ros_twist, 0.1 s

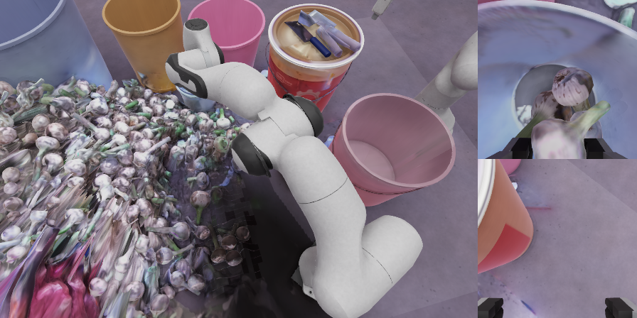R 337 -376 357, 11 -2 -99, 4 -100 3, 78. L 768 124 118, 14 4 -99, -89 44 -11, 38. Camera 189 563 900, 28 -33 -90, -77 -63 -1

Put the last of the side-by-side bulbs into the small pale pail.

right_twist: {linear: {x: 0.000, y: 0.000, z: 0.000}, angular: {x: 0.00, y: 0.00, z: 0.00}}
right_gripper: {position: 0.078}
left_twist: {linear: {x: 0.000, y: 0.000, z: 0.000}, angular: {x: 0.00, y: 0.00, z: 0.00}}
left_gripper: {position: 0.017}
